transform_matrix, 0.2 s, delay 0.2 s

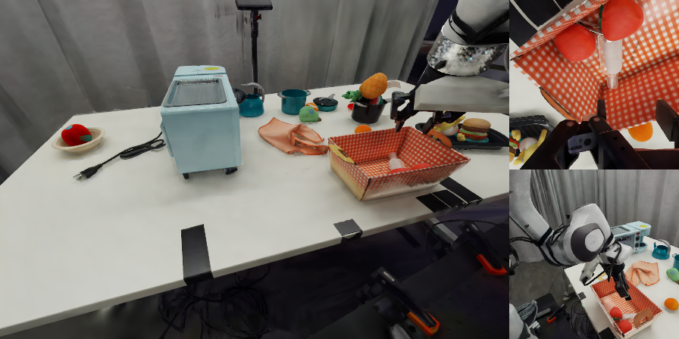R 400 -129 148, 25 -30 -92, 68 73 -5, 53. Camera 141 390 382, 73 -31 -61, -41 -91 -2
matrix: -0.686 0.684 0.247 0.400 0.619 0.727 -0.296 -0.129 -0.382 -0.050 -0.923 0.148; gripper: 0.053

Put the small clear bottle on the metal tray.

matrix: -0.686 0.686 0.241 0.406 0.624 0.726 -0.290 -0.143 -0.374 -0.049 -0.926 0.075; gripper: 0.050
